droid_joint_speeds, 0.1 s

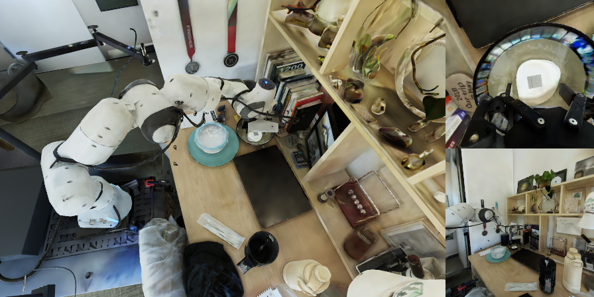R joints 22 55 -2 -74 4 130 -61, 701 269 32, 1 1 -100, -98 20 -1, 88. Camera 415 -328 954, 9 50 -86, 98 -18 0

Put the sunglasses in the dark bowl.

[0.14, -0.37, 0.07, -0.32, -0.05, -0.04, 0.21, 0.29]
